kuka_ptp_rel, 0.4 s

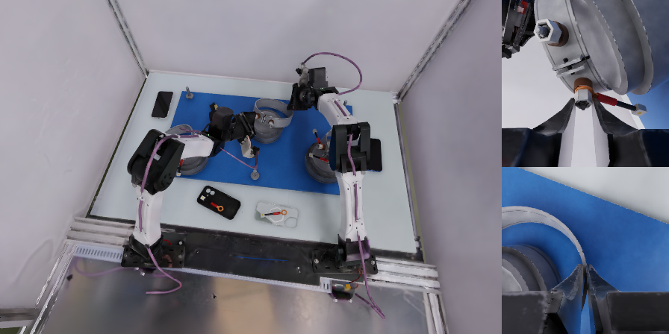R joints 7 144 123 -26 -21 6, 599 -153 59, 57 45 -69, 30 -89 -33, 5. L joints -29 123 72 25 22 117, 503 -2 109, 56 -72 -40, -1 48 -88, 17. Camera -149 -25 937, 47 3 -88, 3 -100 -1

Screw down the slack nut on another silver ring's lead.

R: PTP_REL {A1 0.12, A2 0.02, A3 0.04, A4 0.00, A5 0.08, A6 0.09}
R: GRIP(0.0)
L: PTP_REL {A1 0.00, A2 -0.02, A3 -0.05, A4 0.02, A5 0.00, A6 -0.03}
L: GRIP(0.0)
